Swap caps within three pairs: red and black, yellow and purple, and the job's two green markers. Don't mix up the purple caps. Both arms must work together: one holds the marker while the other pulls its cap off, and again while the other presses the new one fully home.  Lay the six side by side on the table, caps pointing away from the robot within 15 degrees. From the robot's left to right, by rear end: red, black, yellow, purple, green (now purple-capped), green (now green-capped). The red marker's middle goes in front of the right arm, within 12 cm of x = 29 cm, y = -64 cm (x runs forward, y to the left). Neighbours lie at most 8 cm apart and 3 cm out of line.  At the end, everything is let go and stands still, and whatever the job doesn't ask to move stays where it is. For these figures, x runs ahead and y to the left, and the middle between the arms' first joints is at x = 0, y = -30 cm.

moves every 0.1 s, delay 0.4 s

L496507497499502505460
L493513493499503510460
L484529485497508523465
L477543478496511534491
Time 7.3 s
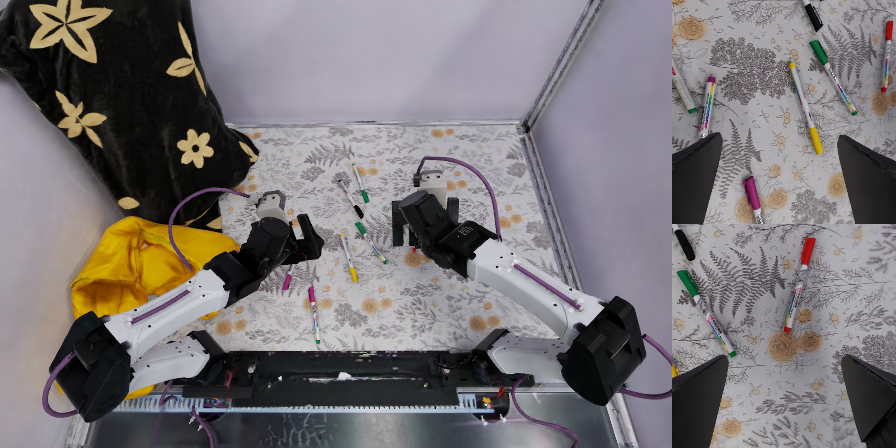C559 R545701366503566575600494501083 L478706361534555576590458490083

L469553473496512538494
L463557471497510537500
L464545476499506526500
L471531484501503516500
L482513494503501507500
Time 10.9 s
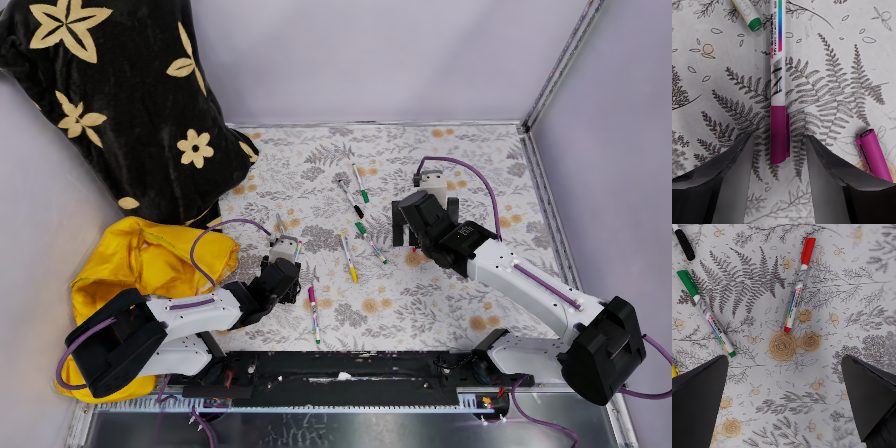C559 R545701366503566575600494501083 L465738348518570569597499476037

L498502499
L498502498
L498502498
L498502498
L499502498
L499502499
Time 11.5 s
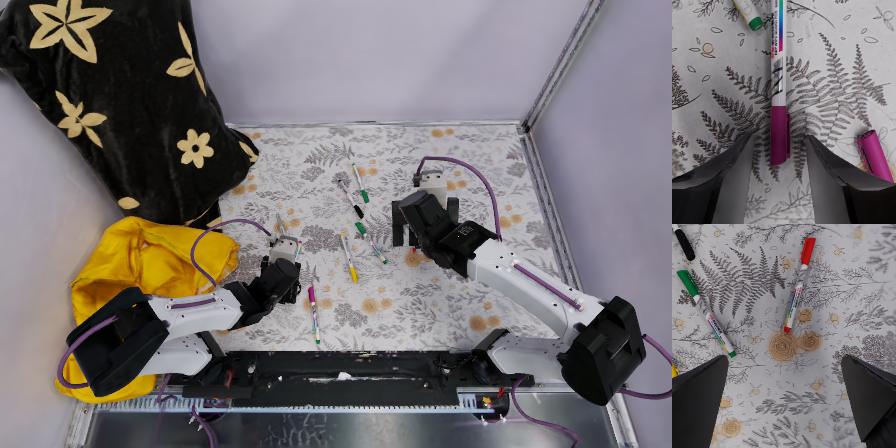C559 R545701366503566575600494501083 L465738348518570569597499476037

L499502498
L499502499500501501463
L498502498500501501463
L499502498499501501477
L499502498499501501487
L499502498499501501487
L499502498499501501487
L499483498
L499464498
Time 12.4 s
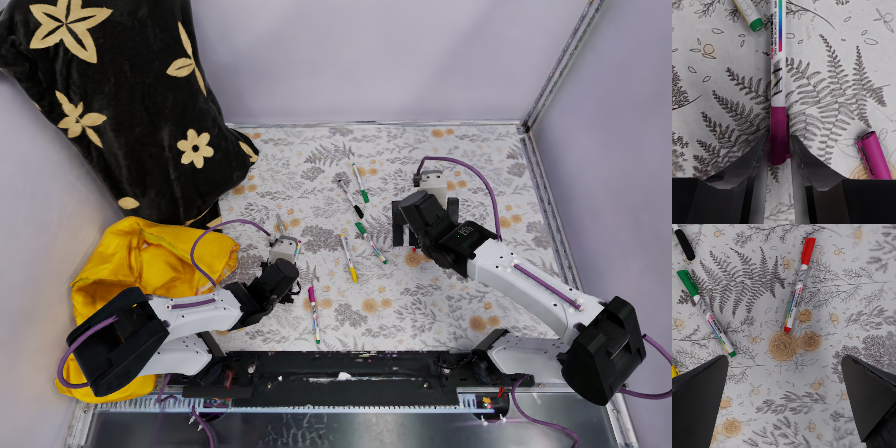C559 R545701366503566575600494501083 L465738348518569570597499476013

L499446499
L505430504
L511445510504508499490
L512469510505515502490
L518488516509530506490
L528490524515543506490
L538489531521554505490
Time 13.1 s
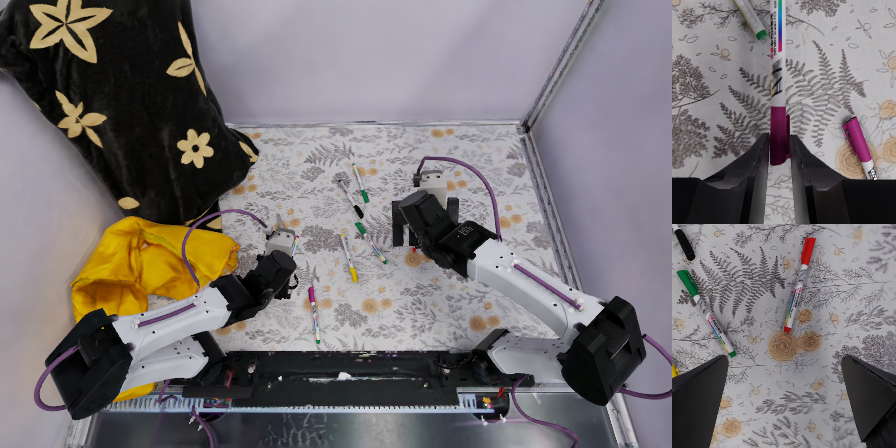C559 R545701366503566575600494501083 L465725347518570569597499475013

L546485535525562503490
R493503500498494503464 L552479537528567501490
R486507501496488505464 L555474538529570499490
R470514501491474512474 L557470537531572498490
R457519502488462517500 L560463540533573496490
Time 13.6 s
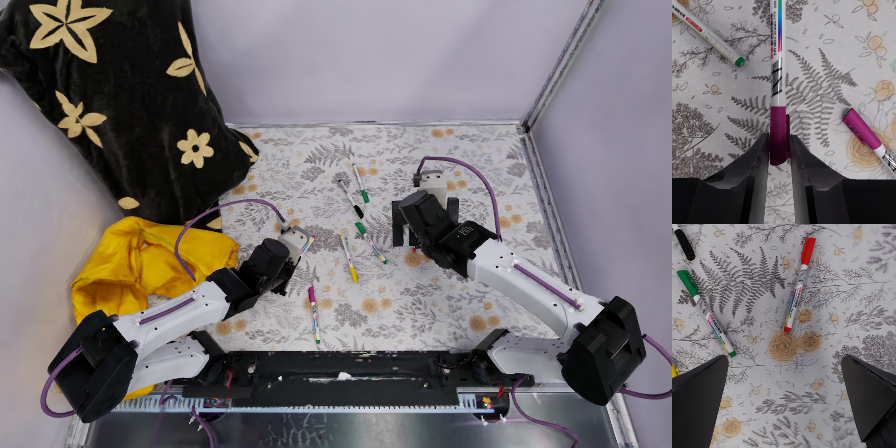C559 R545701366503566575600494501083 L467727351535572560580510441013

R445522502485452522500 L560459541534573494490
R435523500485445525500 L556463537532571494490
R430520498485440528500 L545471526526560496490
R427513498487439531500 L534478516520549496490
R430502500491445531500 L521482504513533496490
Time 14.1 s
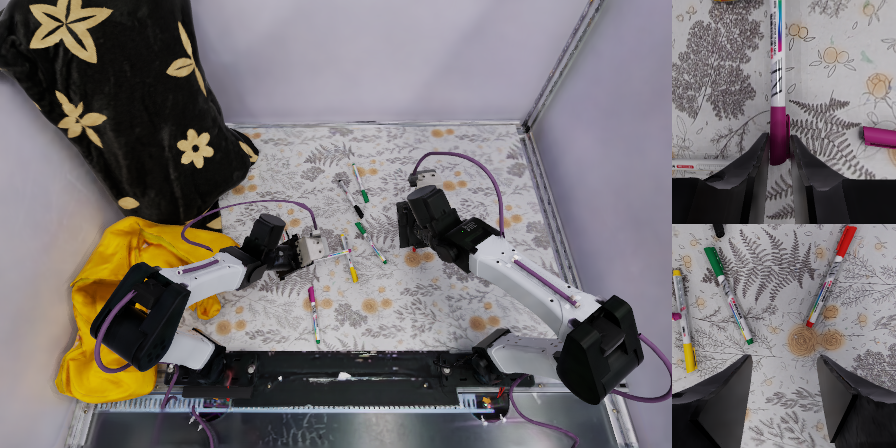C559 R540705367483573566598505520047 L480730361567568530517525405013

R436497499495452529500 L513482501508520495490
R449497495500466523500 L508481501505511494490
R459500493502477517500 L508480504504506494490
R466503491503486512500 L509479508504504493490
R468505493504490509500 L509479509504503493490
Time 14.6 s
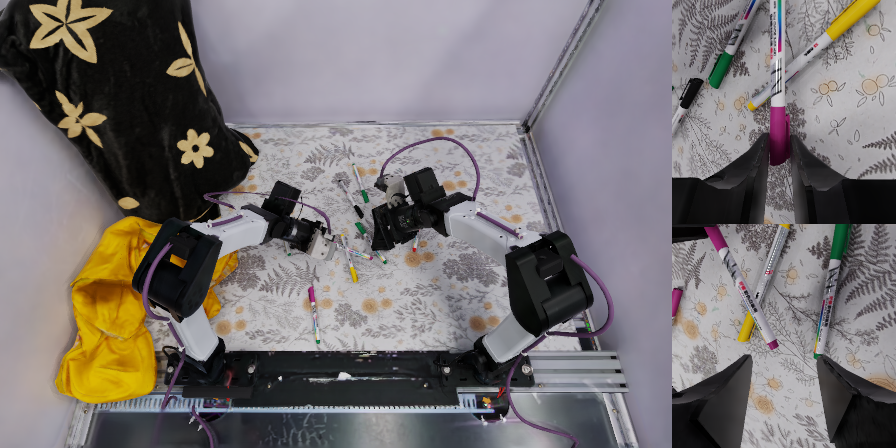C559 R521720367436575519567541562047 L492727370576565500462545419013

R477504495503493507500 L508481509503502494490
R485502496502496505500 L506486506502501496490
R490499497500497505500 L503492502
R492498496500497504500 L501497500
R492498495499497504500
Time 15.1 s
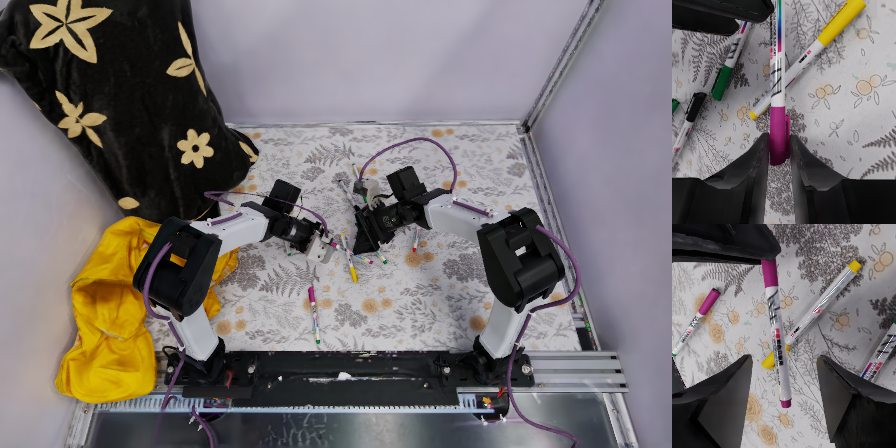C559 R509724366424565504546549574047 L493725369577563496457548423013

R493498494499497504500
R493499495499497503500
R495500495499498502500
R497500497
hold
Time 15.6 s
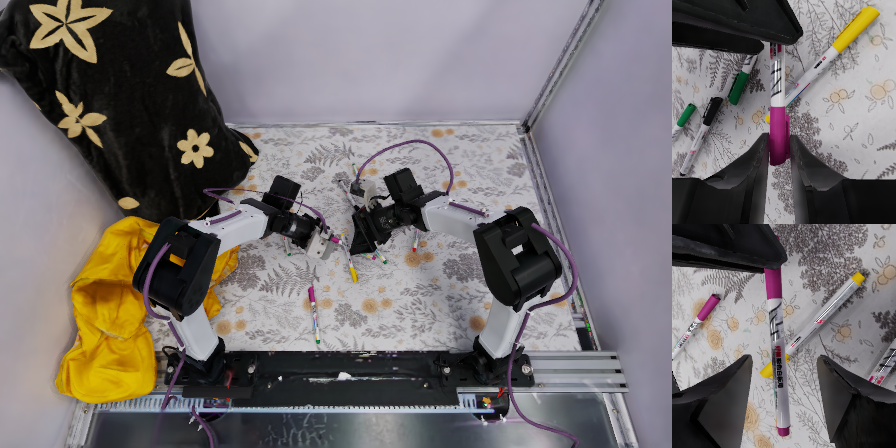C559 R507724367423564505544548575047 L494723370579561496458550424013

hold
hold
hold
R501500501500500500460
R501500500500500500460
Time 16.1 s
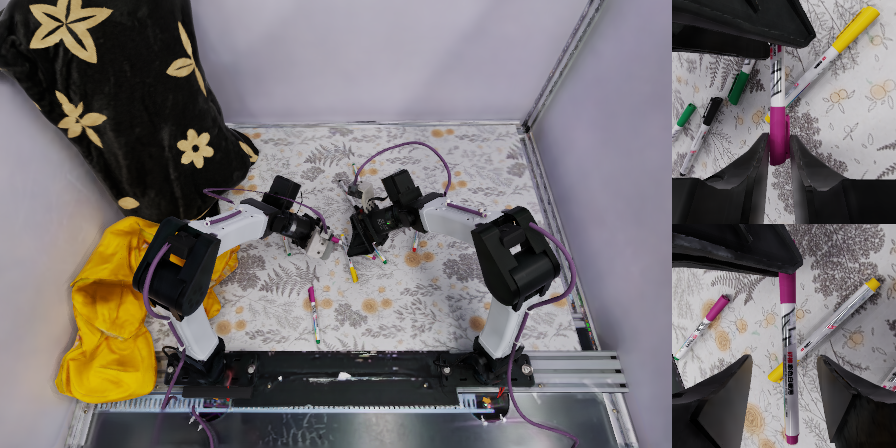C559 R506724365421562502541550576047 L494723370579561496458550424013

R501500500500500500467
R501499500500500500491
R501499500500500500491
R501499500500500500492
R504503497498500499492 L496501504501498501490
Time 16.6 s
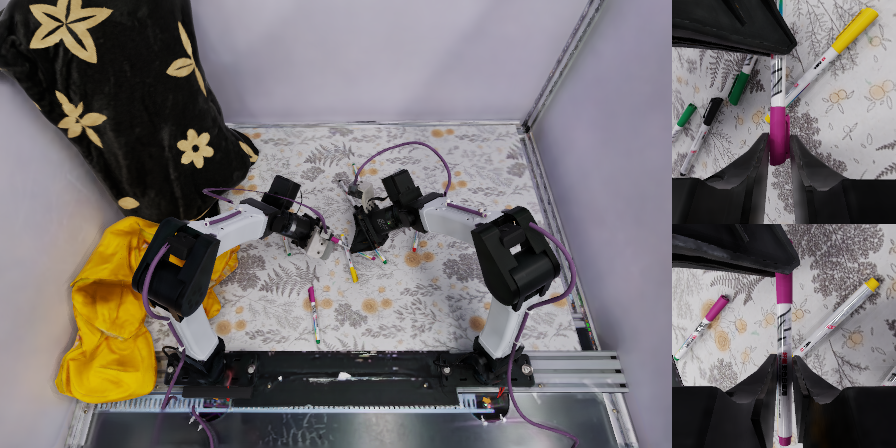C559 R506724365421562502542550576010 L494723370579561496458549424013

R507506493496501497492 L493502507502497502490
R511509489493501496492 L489503511503496503490
R515513485491502494492 L484504515503494504490
R518514482490502493492 L482505517504493505490
R519516479488502492492 L480505519505493506490
R520517477487502491492 L478505521505492506490
R523518475486502491492 L477505522506492506490
R523517475486502491492 L478504523506493506490
R518512480490501493491 L488501516506496504490
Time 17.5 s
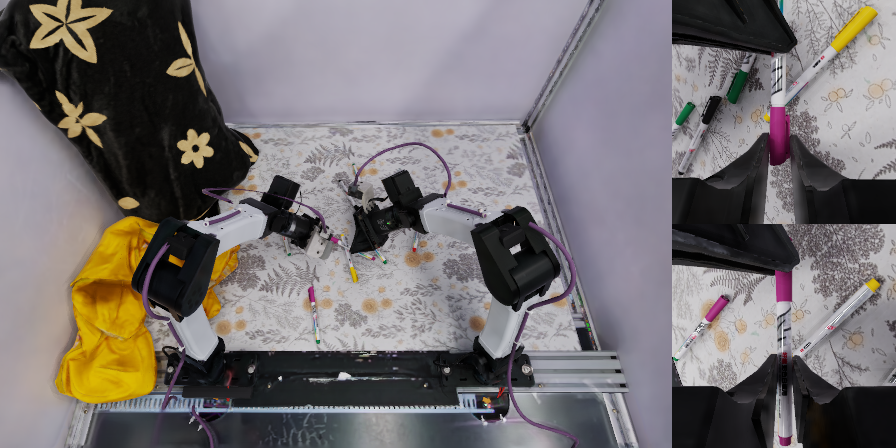C559 R506724365421561502541550576010 L494723370579561496458549423013

R511503490496500496492 L495499509505500502490
R508499496 L496498508504501501490
R506492502505500501492 L499496503502504498490
R504486507510499504492 L501494499500506496490
R502481511513498506492 L504494494498508494490
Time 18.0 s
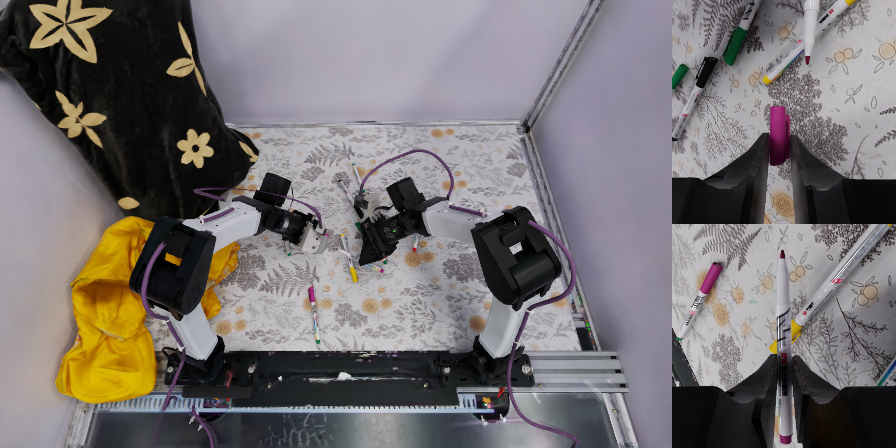C559 R511730359426567495546557568010 L487725375575566504462548421013

R498475517516497508492 L507495489496509493490
R497478516514498507492 L506498489496508494490
R498484512510498505492 L505500491497506496490
R500488508507499503492 L504502494497504497490
R501490506506499502492 L503502496498503498490
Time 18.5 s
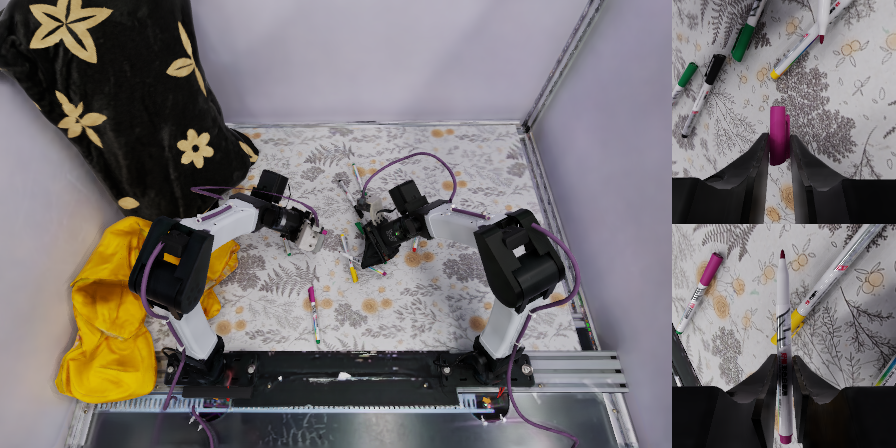C559 R512729358425566496546556569010 L486723376576564503461550423013

R501491506506499502492 L502503496498503498490
R501491506506499502492 L502503496498503498490
R501492505505499501492 L502503497498502498490
R501494504503500501492 L501503498
R500497502 L501504499
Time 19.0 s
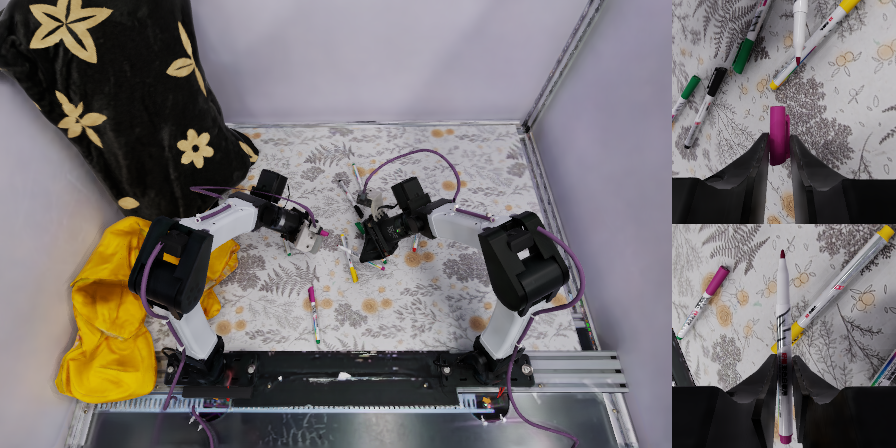C559 R512726360422563499543553573010 L487722374578562499459551424013

L500504499
L500503500
hold
hold
hold
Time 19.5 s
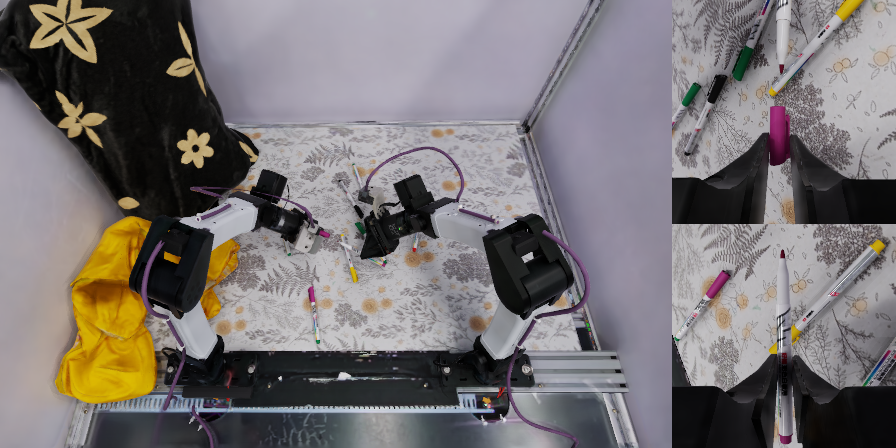C559 R512724361421562502541551576010 L488722374580560497459551424013

R511501501501504498492 L498502502494500503490
R522501502502507496492 L497505504488500506490
R547503503504516492492 L494510507475500512490
R566505504505524487492 L490516504464500518490
R582508505506530483492 L487525497461500519490
R589510507507534481492 L483533487461501519490
R592513505505535480492 L482535475471501516490
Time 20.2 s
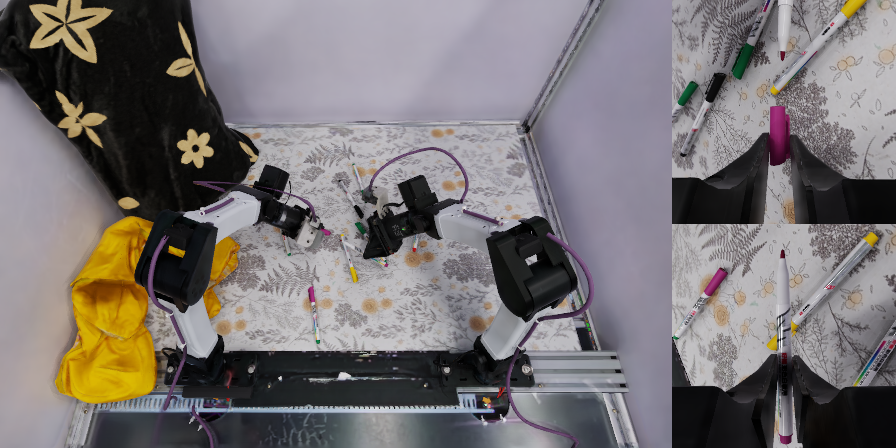C559 R515724362422562505544550575010 L489722376578562494458546422013

R594516503503536479492 L484531475481501512490
R594516501502536479492 L487523478490501508490
R595517500502536478492 L490518485495501506490
R596516499502535479492 L491517487496501505490
R596516499502535479492 L492516488496501505490
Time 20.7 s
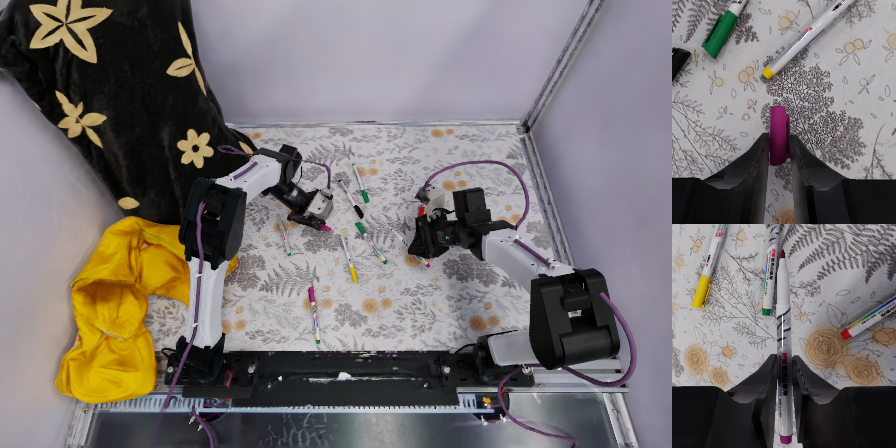C559 R546722364440569540576533556010 L488731383569566471454509412013

R584518500502530481492 L492514489497501505490
R571520502503525483492 L492512490497501505490
R545525503502515488492 L492511490498501505490
R526529504501508491492 L493511490498501505490
R514528504500504494492 L494510492498501504490
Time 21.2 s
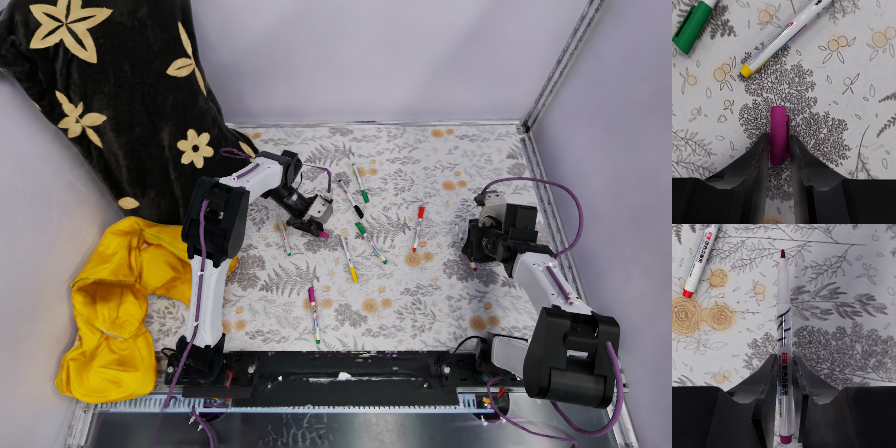C559 R581725365480575563598512516010 L487734380568566468453504412013

R510523504500503495492 L497505496
R509513505501502496492 L498502499
R508507504501502496492 L500501498
R507505502500502496492
R505506500499502497492
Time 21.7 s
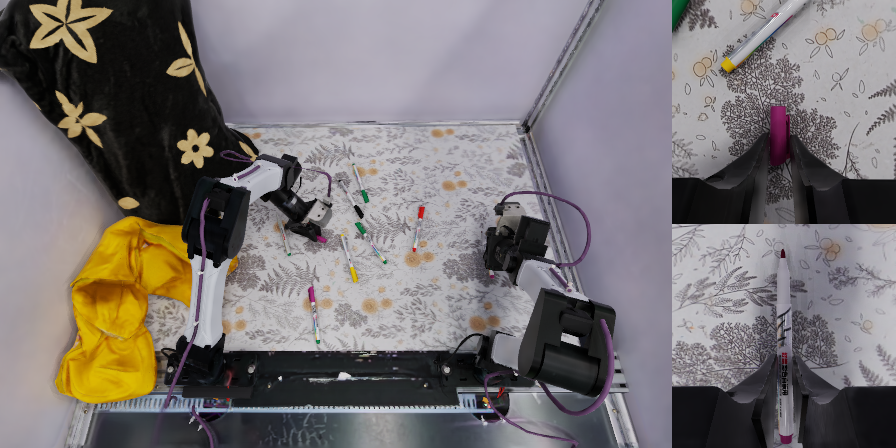C559 R594734364497575565600503501010 L485736378565568466453501412013

R505508498498503497492
R505508497498503498492
R504508497498502498492
R502505498
R502502500
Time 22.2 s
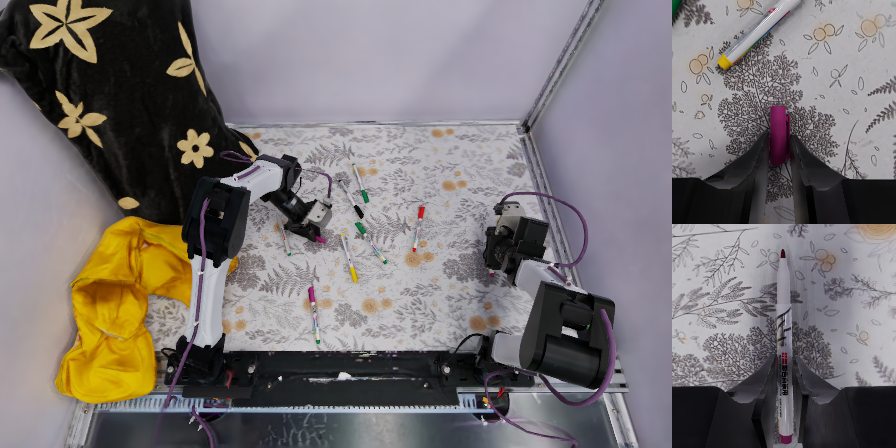C559 R595735366498573568600501501010 L485737378565568466453501412013

hold
hold
hold
hold
R499500500499500500520 L500500500500500500516
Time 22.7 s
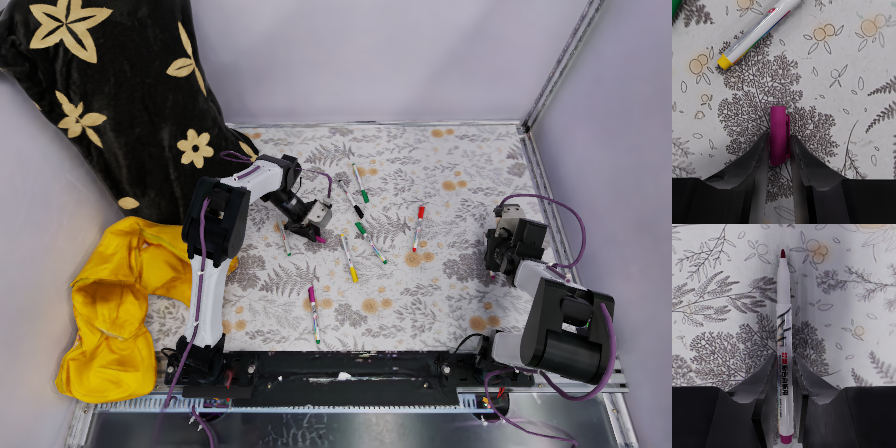C559 R596737365501575567600499499010 L485737378565568466453501412013

R499500500500500500520 L500500500500500500516
R499500500500500500518 L500500500500500500514
hold
hold
hold
hold
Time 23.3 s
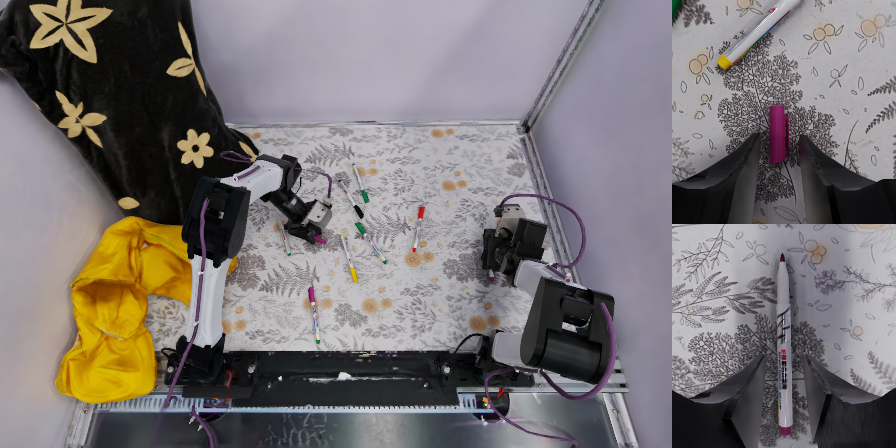C559 R596737365501575566600499499028 L485737378565568466453501412027

R499485500 L500485500
R500470500 L500471500
R500456500 L500457500
R501446503 L502444504
R500463499 L505449503503493499508
R498485493495500502500 L508459498504485498508
R497501490494500503500 L513469491503469499506
